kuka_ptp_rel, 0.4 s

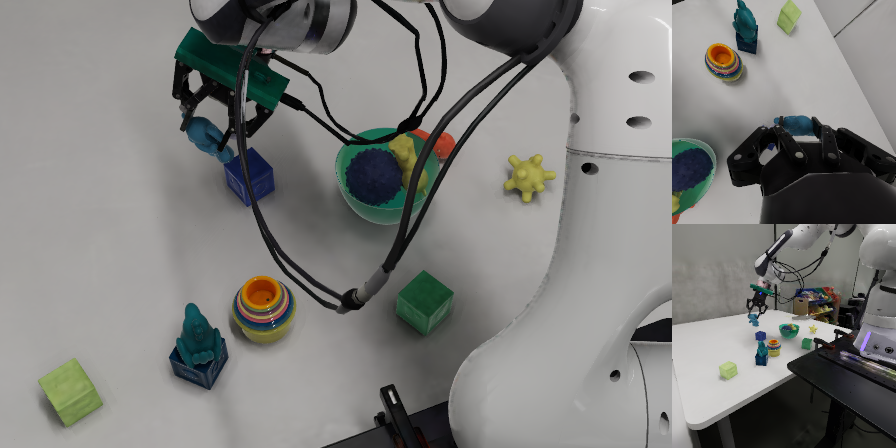R joints -24 46 34 -103 5 142 38, 639 165 185, -4 46 -89, 65 69 33, 53. Camera -180 300 1135, 53 -21 -82, -37 -93 0

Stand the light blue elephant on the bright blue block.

PTP_REL {A1 -2.78, A2 12.83, A3 -0.68, A4 16.73, A5 2.60, A6 -15.38, A7 -4.87}
GRIP(12.3)
